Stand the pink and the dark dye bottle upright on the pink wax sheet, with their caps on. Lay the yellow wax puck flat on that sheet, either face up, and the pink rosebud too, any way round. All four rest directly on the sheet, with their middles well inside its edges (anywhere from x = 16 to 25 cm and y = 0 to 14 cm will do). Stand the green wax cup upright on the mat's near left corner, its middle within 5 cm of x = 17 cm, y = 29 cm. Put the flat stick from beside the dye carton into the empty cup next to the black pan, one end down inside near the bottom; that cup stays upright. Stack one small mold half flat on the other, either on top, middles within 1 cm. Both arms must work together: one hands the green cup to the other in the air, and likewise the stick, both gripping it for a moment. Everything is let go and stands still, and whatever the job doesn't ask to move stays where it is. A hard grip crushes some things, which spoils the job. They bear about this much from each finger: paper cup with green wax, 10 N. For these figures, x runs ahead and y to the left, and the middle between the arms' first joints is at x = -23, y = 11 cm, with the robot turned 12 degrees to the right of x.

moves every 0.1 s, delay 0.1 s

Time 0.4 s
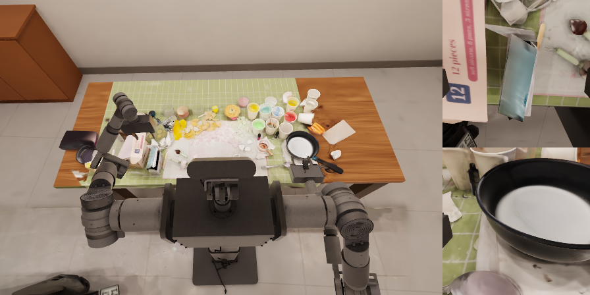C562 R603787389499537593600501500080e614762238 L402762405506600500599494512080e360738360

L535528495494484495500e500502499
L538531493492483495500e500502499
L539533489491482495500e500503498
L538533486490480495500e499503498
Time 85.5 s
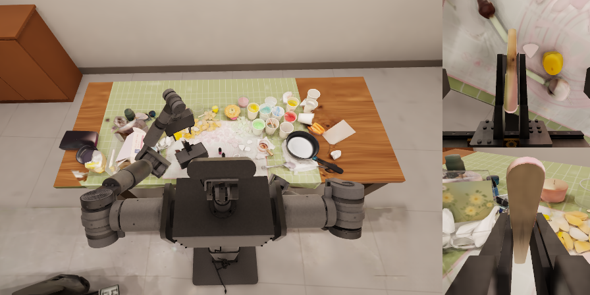C562 R445775408455530584588501547008e555769323 L446764409503600495588500548080e407742369

R502499498 L500496500e481488510
R501499498 L495496502
R501499498 L498497501
R501499498 L500497501e486489507
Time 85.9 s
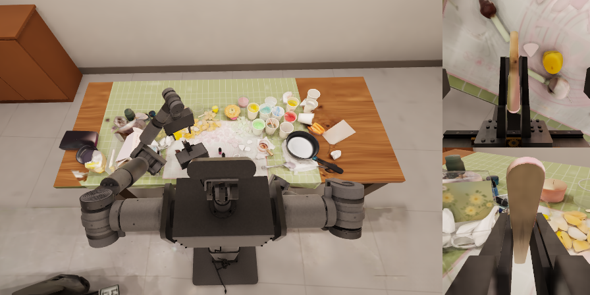C562 R446774408455530584588501547008e556769323 L446763409503600495588500548080e402738371

R501499498 L500498501e481486509
R501500498 L495497502
R501499498 L497497501
L500497500e489490506
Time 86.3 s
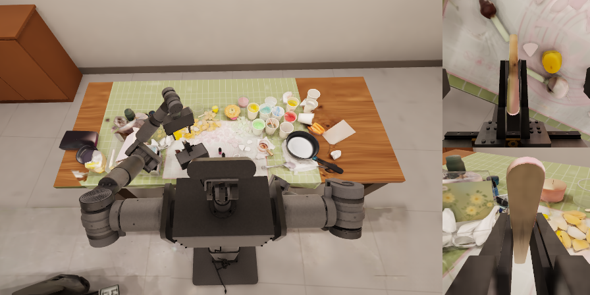C562 R446774407455530584588501547008e556770322 L446762409503600495588500548080e397735373

R501499499 L500497500e487487507
R501500498 L497497502
R501500498e500502494 L499497501
R501499498 L500498500
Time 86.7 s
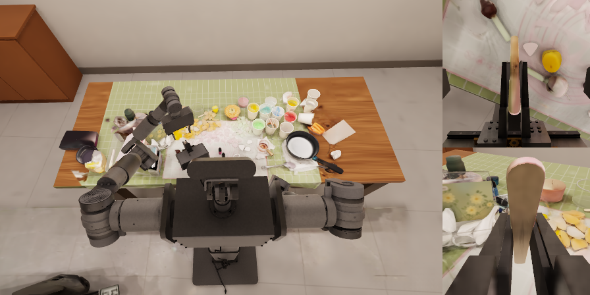C562 R447774406455530584588500547008e556770322 L446761409503600495588500548080e394732374

L500499500e490489505
Le490490505
L496499502
hold
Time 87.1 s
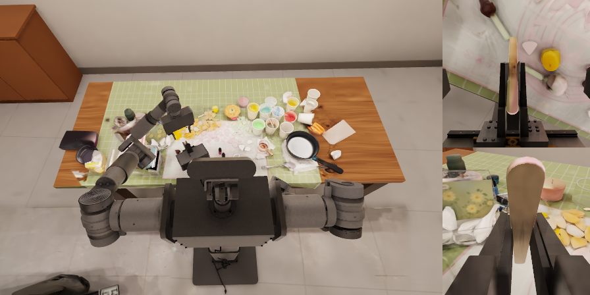C562 R447774406455530584588501547008e556770321 L446761409503600495588500548080e392730375

hold
hold
hold
R507500506499501500500e502500502
R526501522498506499500e505501506
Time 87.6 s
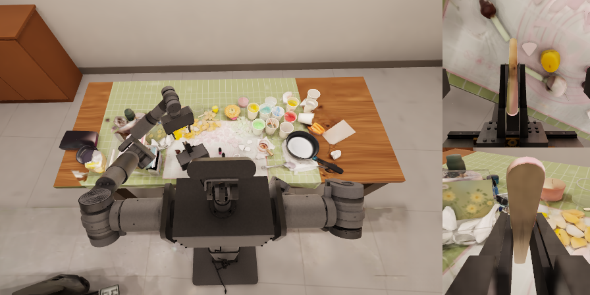C562 R448773407456530584589500547008e557770321 L446761409503600495588500548080e392730375

R554503541496513497500e510500511
R580503555493518495500e514500515
R603501563491522495500e518499520
R621499563489525496500e522498524
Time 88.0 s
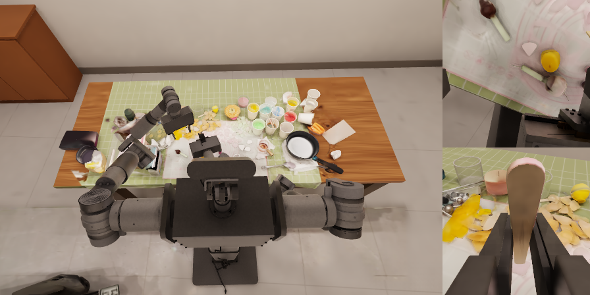C562 R478775427479542589597498524008e562770327 L446760409503600495588500548080e392730375

R635496557487527497500e526497527
R642492546486527499500e528495528
R642488532486526500500e531494528
R637486517486524502500e532492527
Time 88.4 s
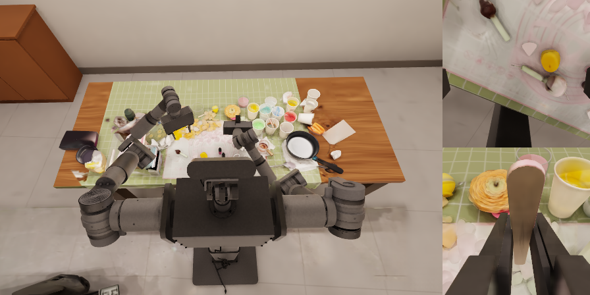C562 R535774446514561578599495486008e572769337 L446760409503600495588500548080e392730375

R625483505487521505500e532491525
R610483496489518507500e530490523
R591483490491515507500e527490520
R572485487493512506500e523491517
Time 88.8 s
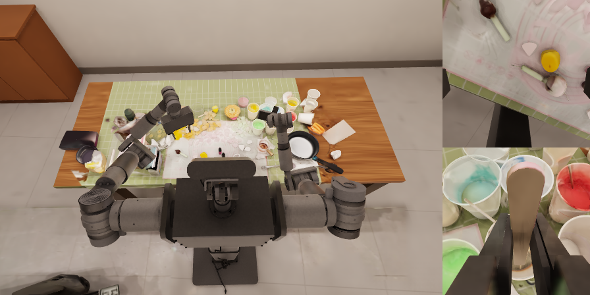C562 R580769445527576560593497462008e583765346 L446760409503600495588500548080e392730375

R551487489495509505500e517492513
R530492493497505503500e510495508
R512496498e504498503
R503499500
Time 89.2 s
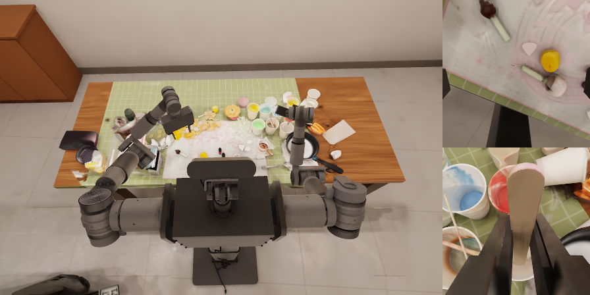C562 R594765442528580554589499455008e589763350 L446760409503600495588500548080e392730375

hold
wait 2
R499503502e505502498
R498514507502500499500e520506495
R498531509503499498500e537510489
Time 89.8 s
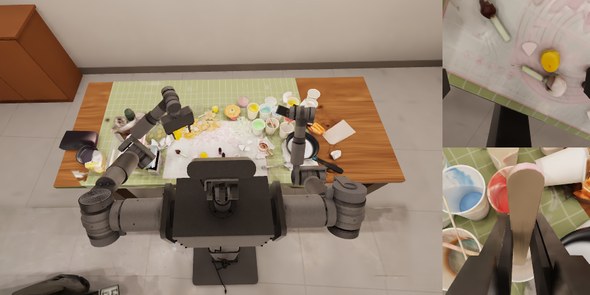C562 R593767444527579555589501455008e594764349 L446760409503600495588500548080e392730375

R502548505e549511485
R507560497498500499500e551508483
R511558491497501500500e545505484
R512541491497501499500e530503488
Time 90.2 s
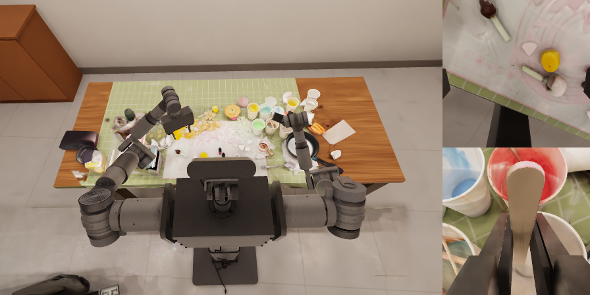C562 R593788445526579556589502455008e608767345 L446760409503600495588500548080e392730375

R508518495e513500495
R503504498
hold
hold
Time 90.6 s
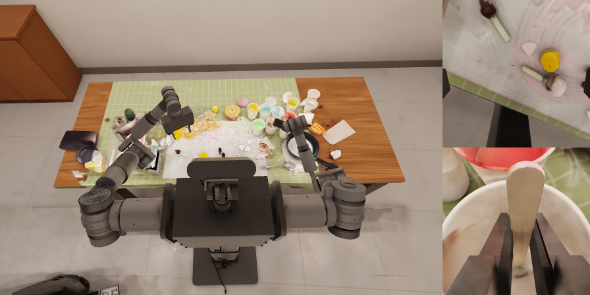C562 R595793443528580554589500455008e614767342 L446760409503600495588500548080e392730375

hold
R499506501
R499512501
R500510499
R500506499
R500504500
